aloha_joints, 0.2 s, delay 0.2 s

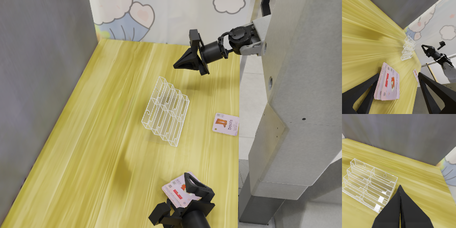R joints 43 -18 6 130 -1 -18 -2, 359 -185 130, 90 19 -39, 27 -95 15, 0. L joints -36 35 1 -109 52 30 45, 310 204 64, 42 -87 -27, -45 -45 77, 89. Camera 290 517 740, 8 -63 -77, -99 -12 0
[-0.636, 0.604, 0.015, -1.895, 0.907, 0.515, 0.782, 0.99, 0.756, -0.315, 0.098, 2.269, -0.014, -0.313, -0.028, 0.00]

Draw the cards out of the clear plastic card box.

[-0.632, 0.609, 0.022, -1.894, 0.914, 0.531, 0.783, 1.00, 0.756, -0.315, 0.098, 2.269, -0.014, -0.313, -0.028, 0.00]
